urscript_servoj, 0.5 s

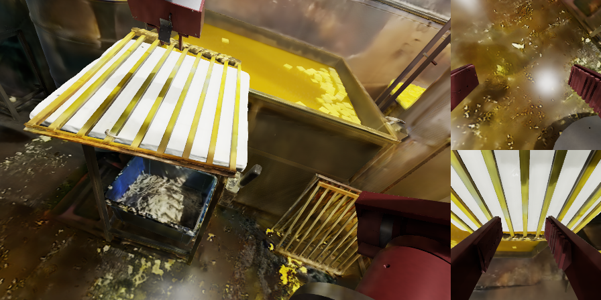R joints 68 97 -63 -63 -50 -67 84, 758 -358 889, 40 -39 -83, 68 73 -1, 43. L joints 75 89 -78 -84 9 46 -16, 468 402 218, 50 0 -87, -1 -100 0, 92. Base. Head -41 51. Camera 209 -34 1140, 43 -57 -70, -60 -76 25
servoj([1.1860, 1.6908, -1.0928, -1.1001, -0.8805, -1.1687, 1.4638]) # right
rq_move(136) # right
servoj([1.3097, 1.5505, -1.3552, -1.4590, 0.1581, 0.8113, -0.2800]) # left
rq_move(0) # left
set_base([0.000, 0.000, 0.0000])
set_head([-0.7104, 0.8915])

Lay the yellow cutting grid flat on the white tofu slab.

servoj([1.1892, 1.6908, -1.0919, -1.0984, -0.8798, -1.1706, 1.4628]) # right
rq_move(140) # right
set_base([0.000, 0.000, -0.0007])
